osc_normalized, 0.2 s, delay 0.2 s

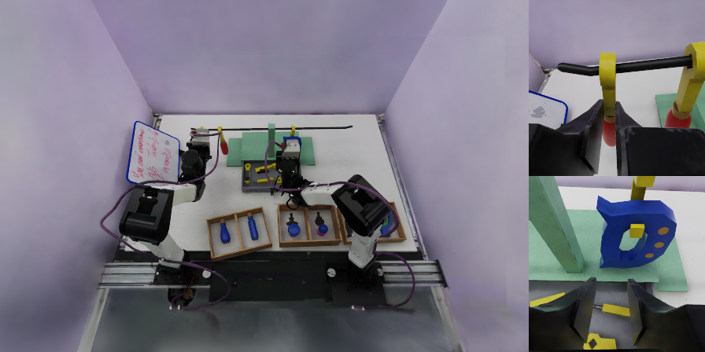R 430 -77 114, 98 0 -21, 0 -100 1, 34. L 472 257 183, 100 3 3, 3 -98 -17, 12. Camera -165 7 950, 52 1 -86, 0 -100 -1

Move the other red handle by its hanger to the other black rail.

[0.000, 0.000, 0.000, 0.000, 0.000, 0.000, 0.22, 0.000, 0.000, 0.000, 0.000, 0.000, 0.000, 0.87]
